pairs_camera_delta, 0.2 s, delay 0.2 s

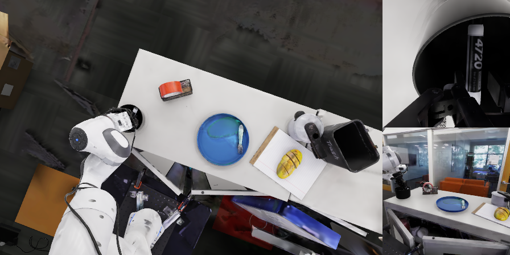R -268 -53 932, 18 -25 95, -86 -52 3, 32. Camera 1003, 0 -4 -100

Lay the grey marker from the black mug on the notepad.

position x=+3 y=-6 z=+12 rotation rx=-0.2 ry=-0.3 rz=+0.1 grip=+1
